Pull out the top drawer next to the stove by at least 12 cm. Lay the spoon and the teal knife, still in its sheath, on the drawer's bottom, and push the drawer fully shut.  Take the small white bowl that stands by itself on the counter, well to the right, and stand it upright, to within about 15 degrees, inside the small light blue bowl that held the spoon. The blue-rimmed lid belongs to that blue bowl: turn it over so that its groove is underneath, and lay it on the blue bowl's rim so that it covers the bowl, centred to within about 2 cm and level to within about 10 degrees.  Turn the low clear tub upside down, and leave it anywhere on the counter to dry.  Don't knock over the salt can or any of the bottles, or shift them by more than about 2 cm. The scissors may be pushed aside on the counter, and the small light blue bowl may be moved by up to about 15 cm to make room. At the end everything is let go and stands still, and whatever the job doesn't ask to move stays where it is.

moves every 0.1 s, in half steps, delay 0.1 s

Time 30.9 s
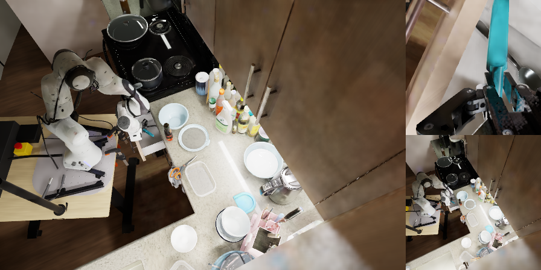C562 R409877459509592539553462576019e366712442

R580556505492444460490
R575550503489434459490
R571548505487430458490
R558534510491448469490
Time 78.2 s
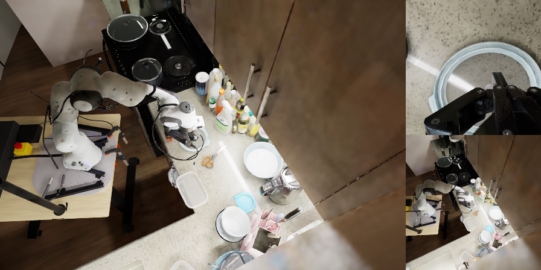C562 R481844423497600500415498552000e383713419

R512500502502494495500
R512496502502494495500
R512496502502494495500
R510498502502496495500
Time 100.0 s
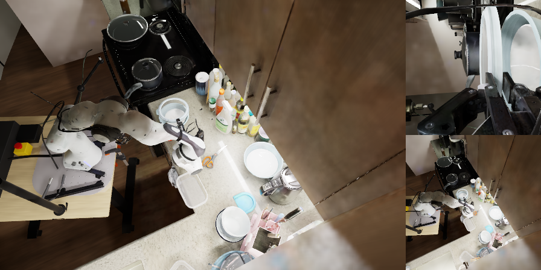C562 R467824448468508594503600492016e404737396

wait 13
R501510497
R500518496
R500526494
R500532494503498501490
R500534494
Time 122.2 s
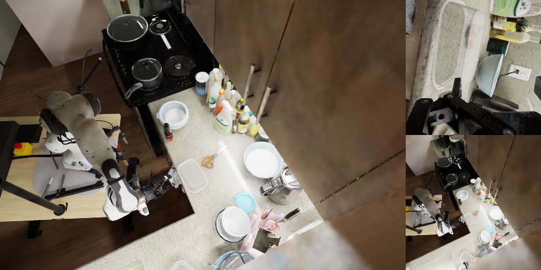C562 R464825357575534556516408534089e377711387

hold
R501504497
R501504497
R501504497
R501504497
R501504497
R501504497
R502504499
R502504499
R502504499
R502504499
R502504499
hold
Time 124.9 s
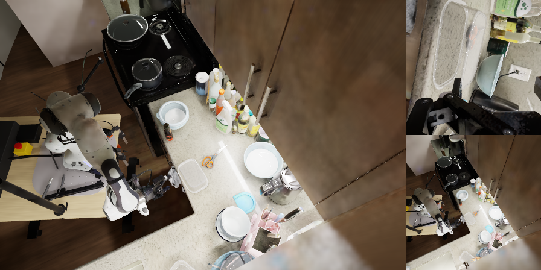C562 R464826357575534556516408535089e377711387

done
